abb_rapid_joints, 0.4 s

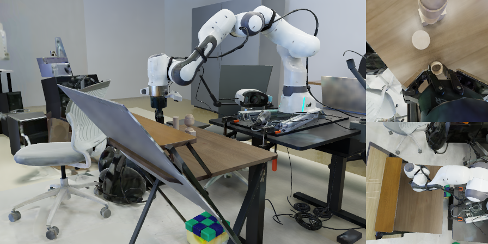R joints -11 58 -1 -76 -1 133 12, 708 -155 33, -3 -2 -100, 39 92 -3, 41. Camera 1327 1075 391, -50 -83 -22, -86 52 0
MoveAbsJ [-11.5,57.7,-1.0,-75.9,-1.5,132.6,12.1], vmax, fine, tool0;
g_MoveTo 40.8;

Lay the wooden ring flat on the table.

MoveAbsJ [-12.0,59.0,0.0,-77.7,-0.9,137.4,11.0], vmax, fine, tool0;
g_MoveTo 0.2;
